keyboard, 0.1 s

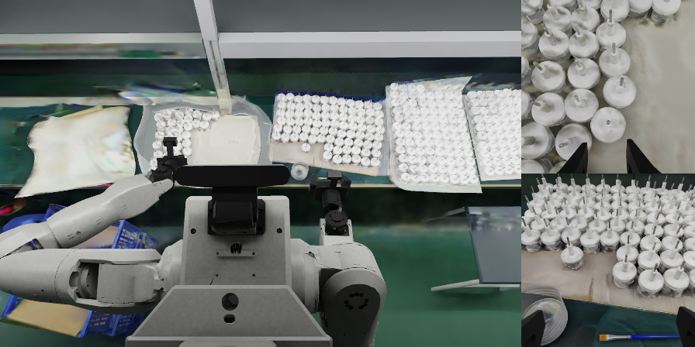R 220 1132 397, 1 42 91, 100 0 -1, 89. L -311 1159 467, 0 77 64, 100 0 0, 26. Camera 1257, -1 94 34, 100 1 0

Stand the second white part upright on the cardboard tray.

L> d1 f7 w3
